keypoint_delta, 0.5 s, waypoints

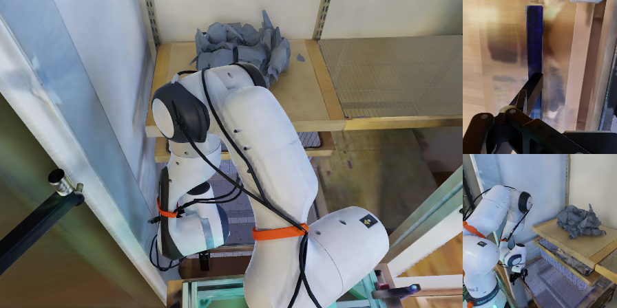R -86 1063 366, 1 98 -22, -7 22 97, 88. Camera 704, 0 80 60, 100 0 0

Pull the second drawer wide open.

R501462521499502507500499498
